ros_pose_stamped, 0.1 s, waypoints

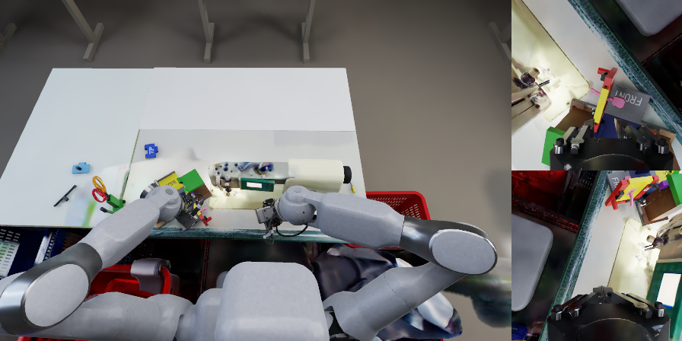R 346 -21 202, 18 30 -94, 91 31 27, 0. L 384 260 174, 28 1 -96, -75 63 -21, 29. Camera 59 -20 1171, 43 3 -90, 2 -100 -2
right_pose: {position: {x: 0.3460, y: -0.0213, z: 0.2019}, orientation: {x: -0.560, y: -0.809, z: -0.178, w: 0.012}}
right_gripper: {position: 0.0000}
left_pose: {position: {x: 0.3836, y: 0.2598, z: 0.1741}, orientation: {x: -0.427, y: 0.893, z: -0.057, w: 0.129}}
left_gripper: {position: 0.0292}

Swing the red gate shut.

right_pose: {position: {x: 0.3446, y: -0.0419, z: 0.2083}, orientation: {x: -0.565, y: -0.807, z: -0.173, w: -0.013}}
left_pose: {position: {x: 0.3851, y: 0.2456, z: 0.1556}, orientation: {x: -0.314, y: 0.940, z: 0.016, w: 0.129}}
left_gripper: {position: 0.0299}
